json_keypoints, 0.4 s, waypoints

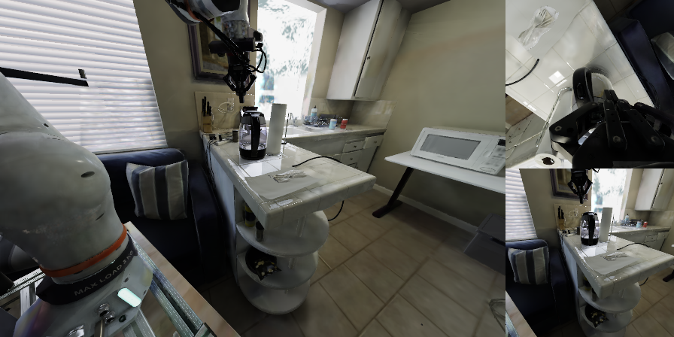R 520 29 295, 20 6 -98, -40 92 -3, 4. Camera 26 -373 288, 75 51 -42, 57 -82 3
{"arm": {"points": [495.7, 22.1, 412.4, 525.0, 18.1, 295.4, 515.4, 40.2, 294.8]}}

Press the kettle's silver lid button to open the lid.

{"arm": {"points": [585.4, 37.7, 427.5, 604.8, 38.3, 308.6, 593.4, 54.7, 308.5]}}
